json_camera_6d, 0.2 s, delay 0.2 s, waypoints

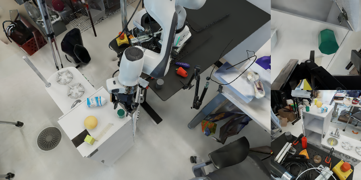R -67 103 858, -18 68 71, 85 47 -23, 67. Camera 1535, 0 -45 -89
{"arm": {"position": [-0.067, 0.103, 0.858], "rotation": [0.492, -0.563, 0.664, 0.852, 0.469, -0.233], "gripper": 0.067}}

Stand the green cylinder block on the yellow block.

{"arm": {"position": [-0.068, 0.105, 0.860], "rotation": [0.491, -0.574, 0.655, 0.854, 0.464, -0.234], "gripper": 0.067}}
